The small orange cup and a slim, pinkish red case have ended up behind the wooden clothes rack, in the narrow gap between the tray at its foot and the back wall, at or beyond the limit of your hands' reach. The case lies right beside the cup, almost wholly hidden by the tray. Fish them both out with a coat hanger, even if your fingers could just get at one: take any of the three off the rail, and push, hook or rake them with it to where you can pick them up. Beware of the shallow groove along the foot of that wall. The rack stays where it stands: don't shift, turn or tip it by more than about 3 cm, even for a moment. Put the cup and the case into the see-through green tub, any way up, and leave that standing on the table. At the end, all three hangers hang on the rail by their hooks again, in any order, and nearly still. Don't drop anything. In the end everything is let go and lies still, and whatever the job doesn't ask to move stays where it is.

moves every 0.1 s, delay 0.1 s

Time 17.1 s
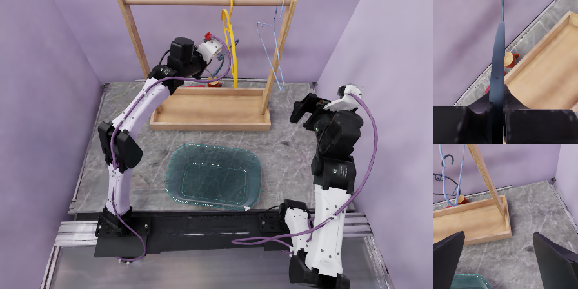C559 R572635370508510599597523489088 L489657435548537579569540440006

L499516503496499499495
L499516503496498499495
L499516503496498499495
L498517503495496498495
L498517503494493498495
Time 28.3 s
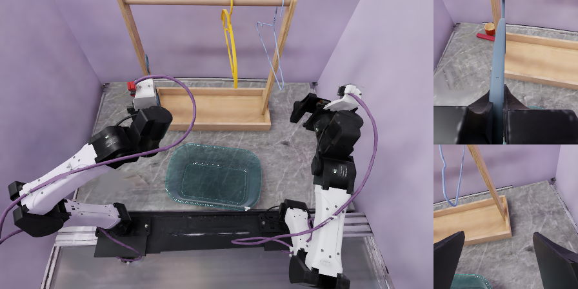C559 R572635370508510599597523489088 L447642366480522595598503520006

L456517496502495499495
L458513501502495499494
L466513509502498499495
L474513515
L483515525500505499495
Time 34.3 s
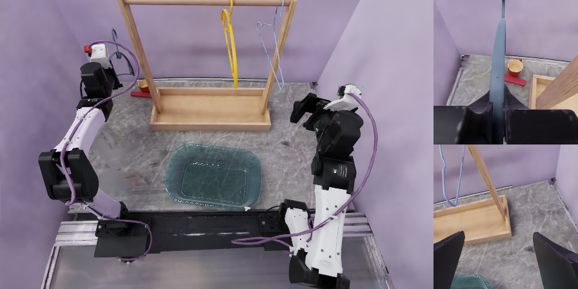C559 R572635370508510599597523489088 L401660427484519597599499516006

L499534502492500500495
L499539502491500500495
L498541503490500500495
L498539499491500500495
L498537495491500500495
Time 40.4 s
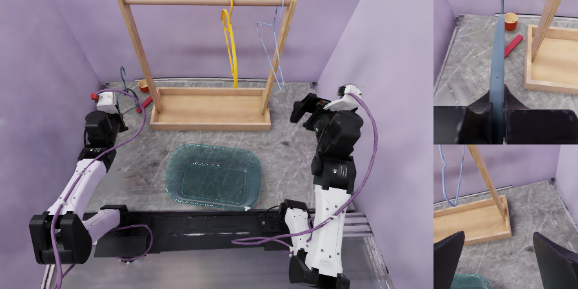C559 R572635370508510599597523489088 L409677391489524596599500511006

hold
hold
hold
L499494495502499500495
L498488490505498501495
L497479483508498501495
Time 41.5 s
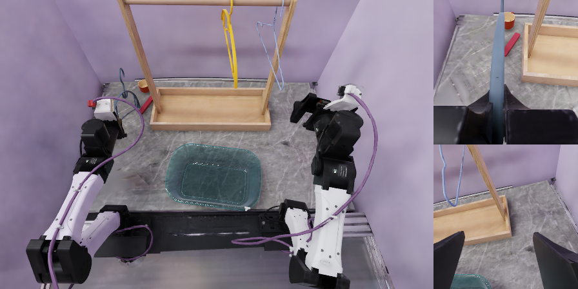C559 R572635370508510599597523489088 L413673381491521597600501509006

L515448478506488500495
L513443478506485499495
L509444476505482498495
L506448476504481498495
L504453476504481498495
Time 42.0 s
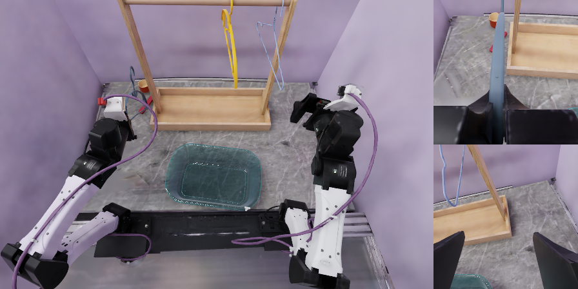C559 R572635370508510599597523489088 L427660372491524597600502509006

L505459477504482498495
L508465476505486498495
L511466476507489498495
L513468477509494497495
L516469480511498497495
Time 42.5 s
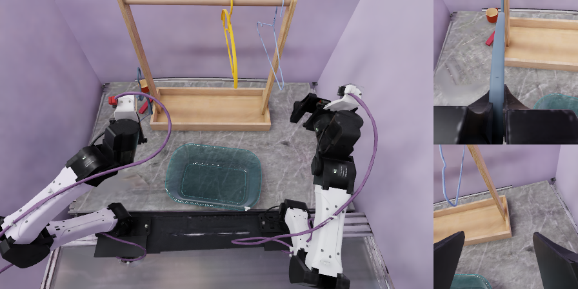C559 R572635370508510599597523489088 L438653362490528595599506509006

L518467489515500497495
L520465497519501497495
L521459512524501497495
L523459522528502498495
L520456529531502497495
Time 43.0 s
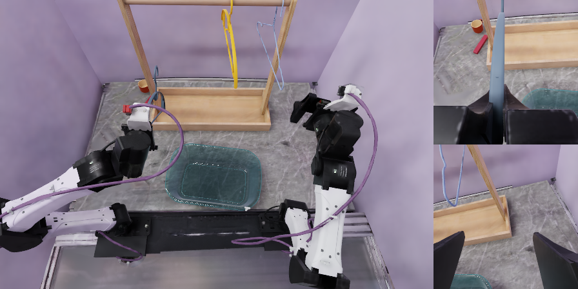C559 R572635370508510599597523489088 L449651360500517599599512497006

L517450531534503494495
L508445532536504489495
L501443532538504487495
L494442530540504484495
L489438527541505481495
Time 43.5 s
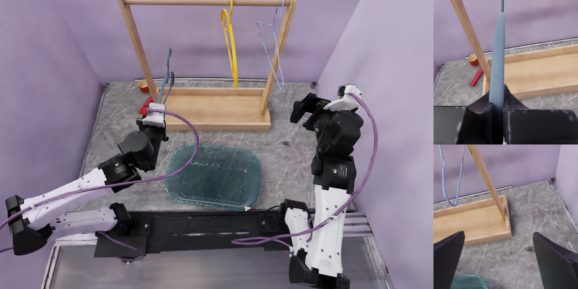C559 R572635370508510599597523489088 L455648373507492599599516494006

L487436524540505481495
L486433520538505481495
L486426512533504482495
L485423505529503484495
L485430506524502485495
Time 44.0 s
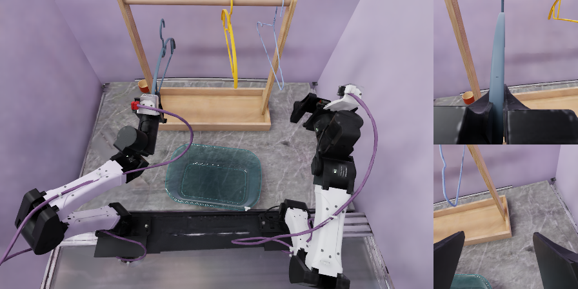C559 R572635370508510599597523489088 L453641386510466594599508493006

L486435511521501486495
L488450515517500487495
L490463515514500489495
L491466510513500490495
L490464503513500491495
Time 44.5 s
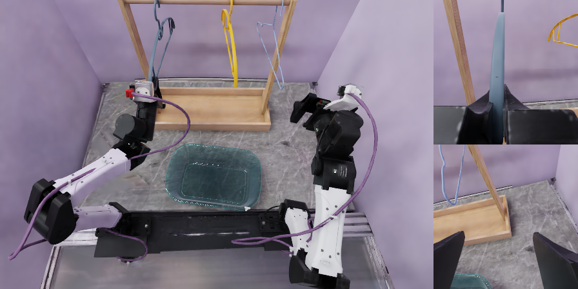C559 R572635370508510599597523489088 L452634395509459591600503492006

L490465501512499491495
L490465501512499492495
L491465501512499492495
L491465502512499492495
L491466498512499492495
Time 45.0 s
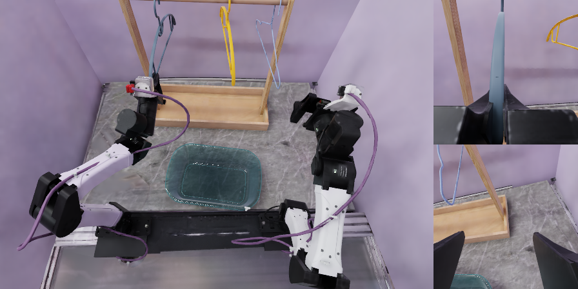C559 R572635370508510599597523489088 L451634399509459591600502491006

L491466499512499493495
L491466499512499493495
L491466499512499493495
L491466496512499493495
L491466493512499493495
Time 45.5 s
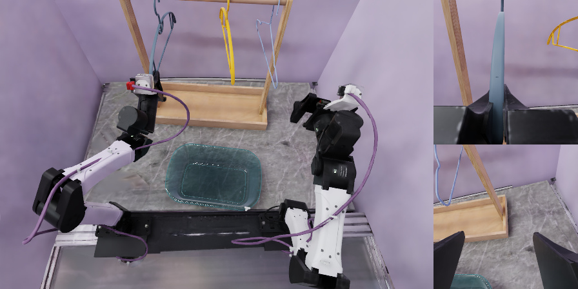C559 R572635370508510599597523489088 L451634401509458590600501491006

L491466492511499494495
L491466492511498494495
L491466492511498494495
L491467492511498494495
L491474493509498494495
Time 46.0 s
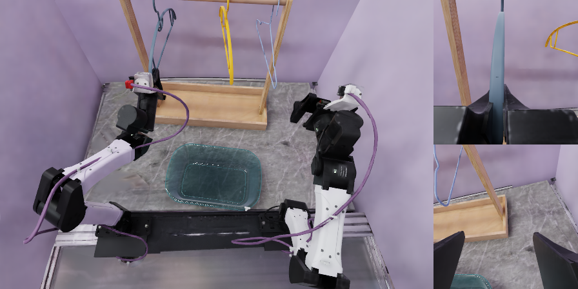C559 R572635370508510599597523489088 L451630401508454589600500491006

L493483494507498496495
L495490495505499497495
L496494497503499498495
L497498498
L498502500
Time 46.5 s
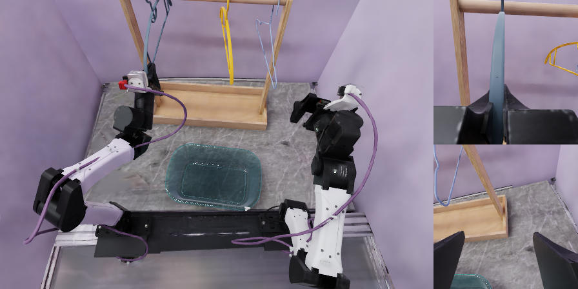C559 R572635370508510599597523489088 L450625400506448585600496491006

L499503501
L499504501
L499504501
L499504501
L500503501
L500503501
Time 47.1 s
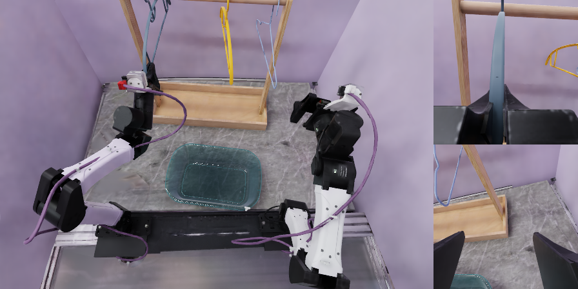C559 R572635370508510599597523489088 L449625400505448585600496491006

L500503501
L500503500
L501503500
L501503500
L501503500
L500502500
L500502500
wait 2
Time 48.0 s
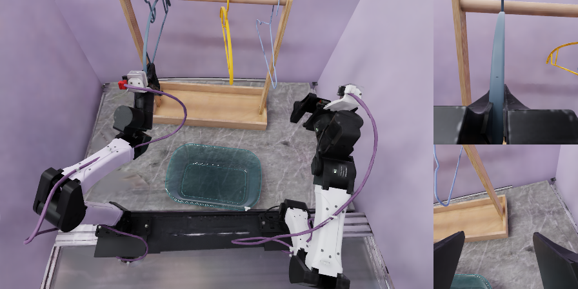C559 R572635370508510599597523489088 L449626400505449586600496492006

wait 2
L499500502
L497501505500501500495
L495500510499503500495
L496500513499505500495
L499500515499507500495
L503497514500508500495
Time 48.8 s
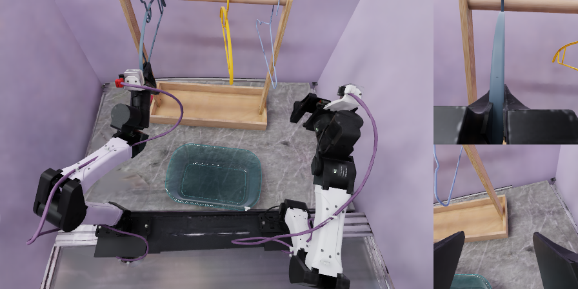C559 R572635370508510599597523489088 L445627402504450587600497493006

L506496513501508500495
L507494512501508499495
L506493512501507499495
L505492511501507498495
L505491510502506498495
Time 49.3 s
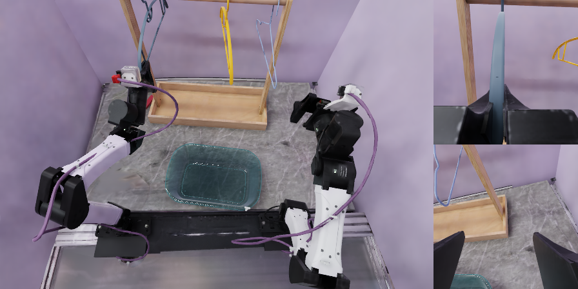C559 R572635370508510599597523489088 L444628406508451587599498489006

L505492509502506498495
L506493508501505499495
L506492506502505499495
L506491504502504498495
L506491504502504498495
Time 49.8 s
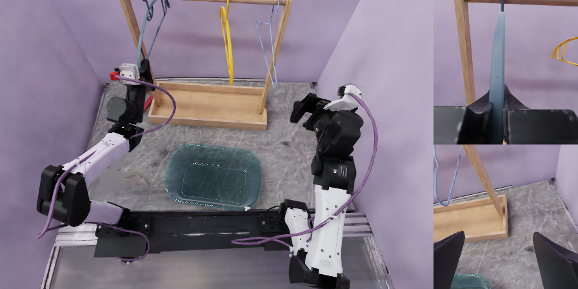C559 R572635370508510599597523489088 L443628407511452587599498487006

L506491504502503498495
L506491504502503498495
L505493503502502498495
L503496501
L502498500
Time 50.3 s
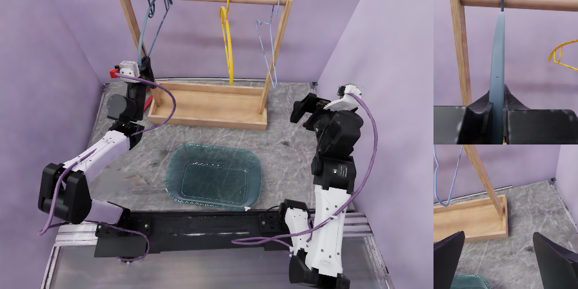C559 R572635370508510599597523489088 L445627409512451586599497485006

L501497498
L501496498
L500496498
L500496498
L499497499
L499498499
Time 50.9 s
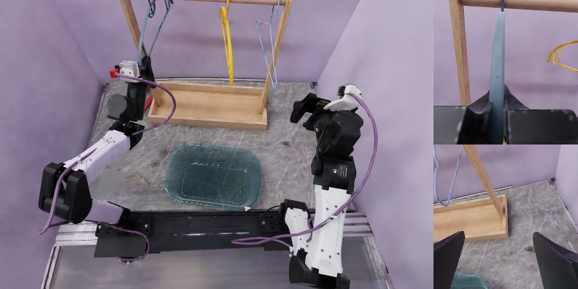C559 R572635370508510599597523489088 L445626409512450586599496485006

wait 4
L501504503499500501495
L502507507498500501495
L503512510496500502495
L505516512496500502495
L504516511496500502495
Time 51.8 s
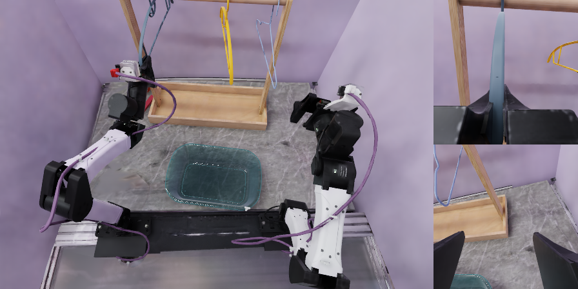C559 R572635370508510599597523489088 L445627410512451586599497485006

L504515509496500502495
L503512507497500501495
L502508505
L501509504497500501495
L501511504497500501495
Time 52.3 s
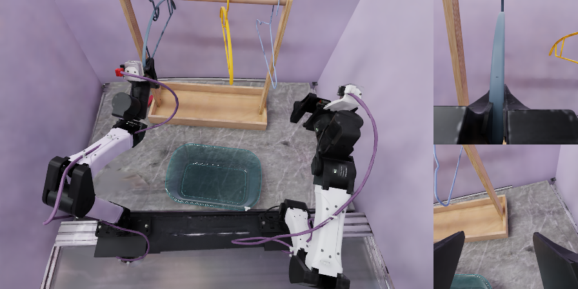C559 R572635370508510599597523489088 L446631413512454588599497485006

L501512503497500502495
L502515503496500502495
L501515503496500502495
L502515503496500502495
L501514503496500502495
L502515503496500502495
L501515503496500502495
L501515503496500502495
L501514503496500502495
L501513502496500501495
L501512502497500501495
L501509502
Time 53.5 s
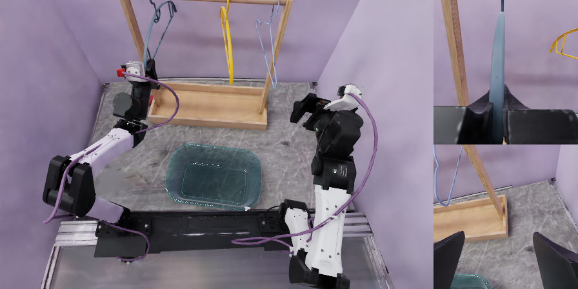C559 R572635370508510599597523489088 L446634413513456589599498485006

L500505501
hold
hold
hold
L500499499500500500540
L500499499500500500540
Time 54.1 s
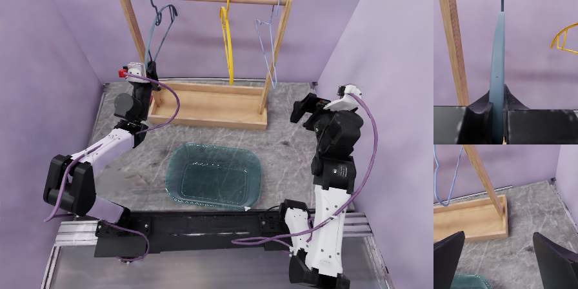C559 R572635370508510599597523489088 L446635413513457589599498485010

L500499499500500500540
L499498499500500500517
L499498500500500500514
L499498499500500500507
L500498499
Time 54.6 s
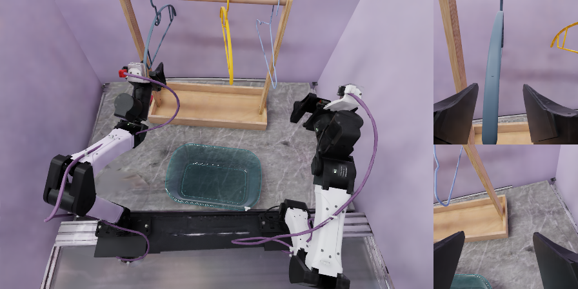C559 R572635370508510599597523489088 L446636414513457590599498485059

L500497499
L500497499
L500497499
L500496499
L500496499
L499496499
L500496499
L500496499
L500496499
L500496499
L500497499
L500498499
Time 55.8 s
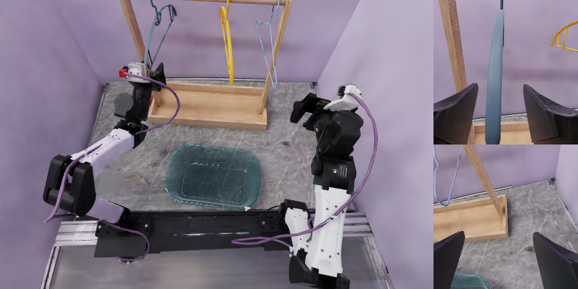C559 R572635370508510599597523489088 L446636413513458590599498485059

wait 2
L500500491498500500500
L499502482496500501500
L497505469492500502500
L496512461489499503500
L498520459485499504500
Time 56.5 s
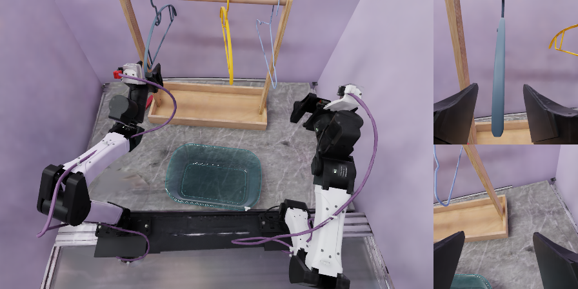C559 R572635370508510599597523489088 L445631405514458590599498484059

L499528461482498505500
L498535465480497506500
L498540466478497507500
L494547475478496507500
L491551483479495507500
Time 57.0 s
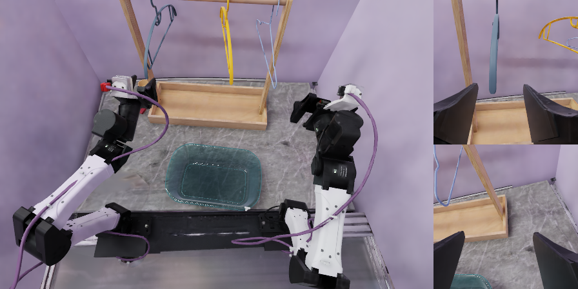C559 R572635370508510599597523489088 L444630386516469594598497482059

L487560499481495507500
L485567512482495506500
L483568519484495505500
L480564521486495503500
L483557521489497502500
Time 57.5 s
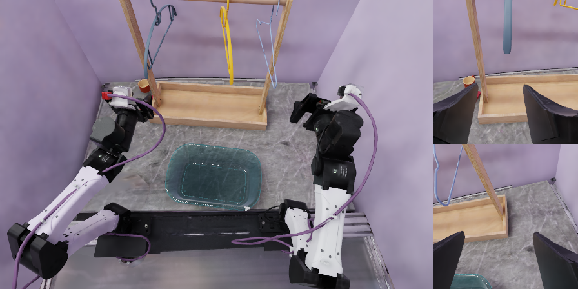C559 R572635370508510599597523489088 L437647386511486598599501489059

L485553520491499501500
L487548522493499500500
L488544522495499499500
L491539524497500499500
L491537525497500499500
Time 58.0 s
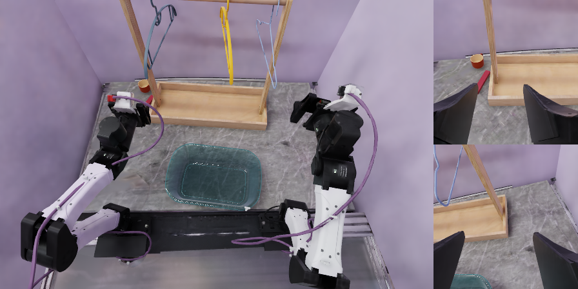C559 R572635370508510599597523489088 L430665393508498600600502492059

L492534527
L493532528499500498500
L495532530500500498500
L496531532500500498500
L498528534500500498500
